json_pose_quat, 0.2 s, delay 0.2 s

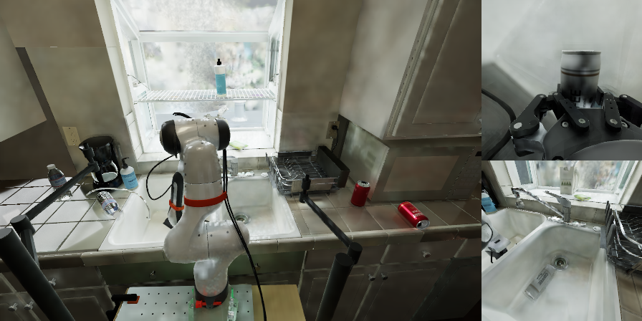R 347 149 -180, -1 -2 -100, 63 78 -2, 58. Camera -478 -87 735, 88 -2 -48, -3 -100 0
{"arm": {"position": [0.347, 0.149, -0.180], "rotation": [0.001, 0.333, 0.943, -0.011], "gripper": 0.058}}

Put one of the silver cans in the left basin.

{"arm": {"position": [0.356, 0.159, -0.219], "rotation": [-0.001, 0.335, 0.942, -0.001]}}
